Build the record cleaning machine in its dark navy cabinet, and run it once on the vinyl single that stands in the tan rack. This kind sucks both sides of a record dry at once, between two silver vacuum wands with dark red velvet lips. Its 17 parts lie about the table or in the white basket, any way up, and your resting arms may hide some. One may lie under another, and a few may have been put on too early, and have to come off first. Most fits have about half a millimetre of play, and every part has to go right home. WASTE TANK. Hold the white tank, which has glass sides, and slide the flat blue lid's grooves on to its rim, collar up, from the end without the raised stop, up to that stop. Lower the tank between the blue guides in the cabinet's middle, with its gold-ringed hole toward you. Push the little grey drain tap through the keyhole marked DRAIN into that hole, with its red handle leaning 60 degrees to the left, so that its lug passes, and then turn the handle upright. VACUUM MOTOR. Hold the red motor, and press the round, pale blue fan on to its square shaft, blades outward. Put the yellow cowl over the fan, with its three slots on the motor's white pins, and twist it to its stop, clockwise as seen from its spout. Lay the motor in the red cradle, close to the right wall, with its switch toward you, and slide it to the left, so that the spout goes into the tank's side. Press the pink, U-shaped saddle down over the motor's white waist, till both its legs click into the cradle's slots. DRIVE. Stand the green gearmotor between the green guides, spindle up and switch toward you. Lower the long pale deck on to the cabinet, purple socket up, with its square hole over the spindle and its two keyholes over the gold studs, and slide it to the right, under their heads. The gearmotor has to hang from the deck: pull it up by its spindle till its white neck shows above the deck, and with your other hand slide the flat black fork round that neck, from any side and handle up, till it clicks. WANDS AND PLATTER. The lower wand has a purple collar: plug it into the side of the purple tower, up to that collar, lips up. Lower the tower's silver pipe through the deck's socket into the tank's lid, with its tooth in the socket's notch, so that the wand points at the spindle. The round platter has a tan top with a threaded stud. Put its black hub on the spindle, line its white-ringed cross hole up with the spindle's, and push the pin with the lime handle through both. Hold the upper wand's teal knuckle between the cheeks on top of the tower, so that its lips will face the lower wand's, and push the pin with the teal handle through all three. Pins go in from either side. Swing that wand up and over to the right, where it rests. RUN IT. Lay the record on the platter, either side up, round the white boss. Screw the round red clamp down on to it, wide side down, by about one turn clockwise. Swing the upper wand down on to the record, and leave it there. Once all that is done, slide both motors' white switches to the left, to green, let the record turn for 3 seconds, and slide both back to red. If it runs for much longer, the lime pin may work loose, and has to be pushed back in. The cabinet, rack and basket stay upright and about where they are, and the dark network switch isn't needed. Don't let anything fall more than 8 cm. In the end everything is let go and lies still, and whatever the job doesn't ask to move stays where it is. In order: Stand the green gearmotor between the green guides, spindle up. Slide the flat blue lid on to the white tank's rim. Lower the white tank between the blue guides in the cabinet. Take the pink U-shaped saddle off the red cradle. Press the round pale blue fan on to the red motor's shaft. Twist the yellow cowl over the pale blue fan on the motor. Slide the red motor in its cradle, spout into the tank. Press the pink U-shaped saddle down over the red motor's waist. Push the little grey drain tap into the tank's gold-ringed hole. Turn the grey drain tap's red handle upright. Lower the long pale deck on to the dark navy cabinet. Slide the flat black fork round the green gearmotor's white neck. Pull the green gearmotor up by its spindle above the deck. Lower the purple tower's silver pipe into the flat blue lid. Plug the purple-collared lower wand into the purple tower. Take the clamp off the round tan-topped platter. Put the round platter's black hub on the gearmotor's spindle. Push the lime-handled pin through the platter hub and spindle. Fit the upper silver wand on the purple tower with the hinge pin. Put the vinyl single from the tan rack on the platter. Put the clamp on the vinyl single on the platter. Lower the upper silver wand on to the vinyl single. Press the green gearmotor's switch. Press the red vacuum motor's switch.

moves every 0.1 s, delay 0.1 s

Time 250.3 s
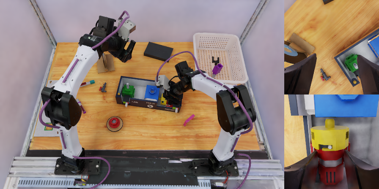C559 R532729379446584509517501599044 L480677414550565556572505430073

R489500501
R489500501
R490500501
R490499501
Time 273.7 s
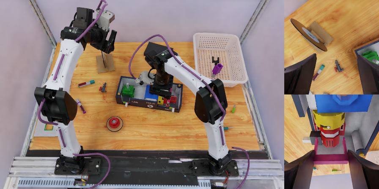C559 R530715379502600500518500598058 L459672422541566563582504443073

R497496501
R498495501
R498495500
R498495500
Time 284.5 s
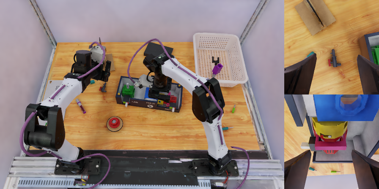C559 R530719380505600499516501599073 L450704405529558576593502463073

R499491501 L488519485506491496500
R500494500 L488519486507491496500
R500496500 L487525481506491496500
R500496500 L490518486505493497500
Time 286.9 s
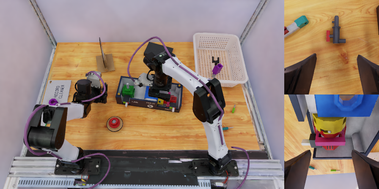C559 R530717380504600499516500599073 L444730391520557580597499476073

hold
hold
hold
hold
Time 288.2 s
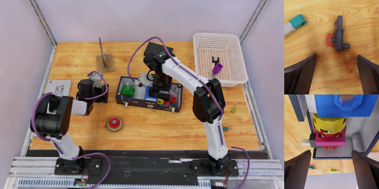C559 R530717380504600499516500599073 L443737395518559579598499479073

L506493517504501500500
L506495517503501500500
L506496516
L505495512
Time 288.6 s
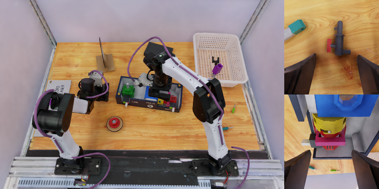C559 R530717380504600499516500599073 L444738398518558580598499479073

L504495509
L504495507
L504495506
L504495506
L503495506
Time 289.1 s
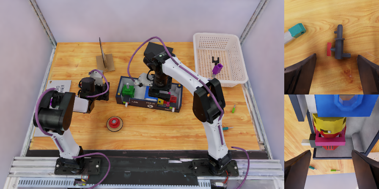C559 R530717380504600499516500599073 L444738399518557580598499479073

L502496504
hold
L500502498
L500502498
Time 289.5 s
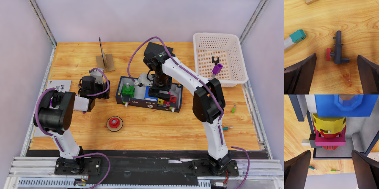C559 R530717380504600499516500599073 L445736401519556581598499478073

hold
hold
L500500500500501500460
L500500500500501500460
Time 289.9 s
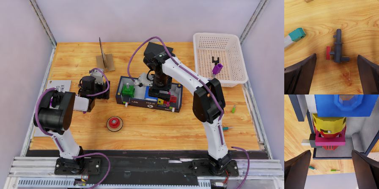C559 R530717380504600499516500599073 L445737401519556580598499478073

L500500500500500500460
L500499500500500500460
L500499500500500500460
L500500500500500500460
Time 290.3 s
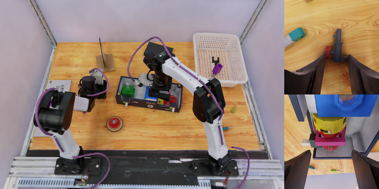C559 R530717380504600499516500599073 L445737401519557580598499478040

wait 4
R504498501500502500500 L499498497498500500490
R508496502501503500500 L499496493496500501490
R517490505502506500500 L501484488495499502490
R525484507503508501500 L503472484494498504490
R534477509504510501500 L509456481496497505490
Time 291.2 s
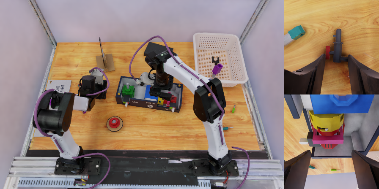C559 R531717380504600499518500598073 L445736400518559579598499478040

R539470510505512501500 L513446482499496506490
R546464510506514501500 L515445479500495507490
R549462511506515501500 L513450476499494508490
R551460514507516502500 L512452474498492509490
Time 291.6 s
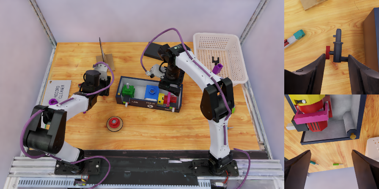C559 R544710385503600502531498595073 L452719395516559579597504477040

R552458517509516502500 L511451474499490510490
R541465513508513502500 L517455470501488511490
R530472509507509501500 L522460465502487512490
R514482503504504500500 L530476457503487514490
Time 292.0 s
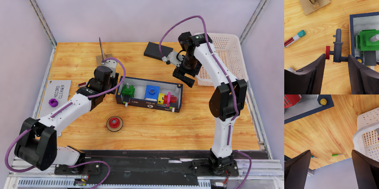C559 R559701391501600508546493589073 L460704389511559580597511478040

R503489501503501500500 L534487452503486516490
R499492500 L537494451504486517490
R499494500 L539499452504486518490
R499494500 L538505458505487516490
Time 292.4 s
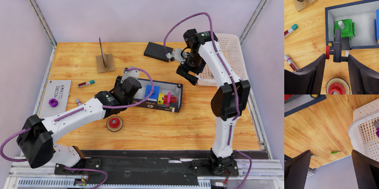C559 R562698392501600510550491586073 L481698373503558581594525479040

R499494500 L536509462506488514490
R499494500 L527522472506489511490
R499494500 L521532479506490509490
R499494500 L511540486506491507490
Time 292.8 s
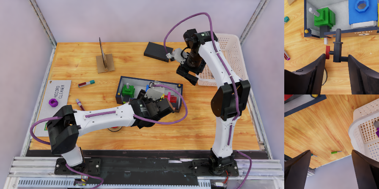C559 R562698392501600510550491586073 L500703360494557582591536481040

R499495500 L507542490506493506490
R499497500 L507540492506494505490
L508540492507495505490
L509539493507496505490
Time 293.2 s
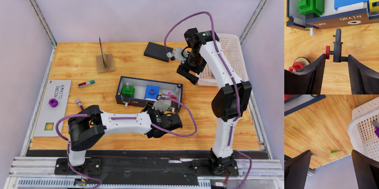C559 R562696392500599511550490586073 L504718355487557581589543484040

R499502501 L510536494507497504490
R499502501 L507523497507497502490
L504511501507497501490
L501500504507498501490
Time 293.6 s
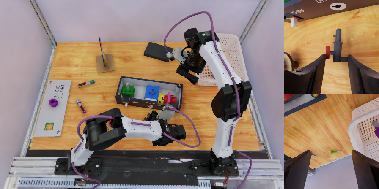C559 R562696392500599512549490586073 L507732351483557580587547484040

L499495506507498501490
L497493508507499502490
L497494510507499503490
L497495517507499503490
